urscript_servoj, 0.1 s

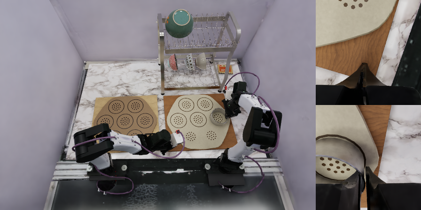R joints -13 93 55 -36 -1 -20, 286 -372 45, 25 -3 -97, 12 -99 6, 5. L joints -72 91 31 19 0 0, 112 -38 31, 23 -73 -65, -95 -30 0, 0. Camera -165 40 972, 50 0 -87, -1 -100 0
servoj([-0.2221, 1.6301, 0.9538, -0.6238, -0.0213, -0.3474]) # right
rq_move(241) # right
servoj([-1.2594, 1.5826, 0.5411, 0.3341, 0.0054, 0.0039]) # left
rq_move(255) # left

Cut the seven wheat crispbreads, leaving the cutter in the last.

servoj([-0.2049, 1.6852, 0.9263, -0.6585, -0.0146, -0.4877]) # right
rq_move(255) # right
servoj([-1.2613, 1.6042, 0.5185, 0.2852, 0.0040, 0.0028]) # left
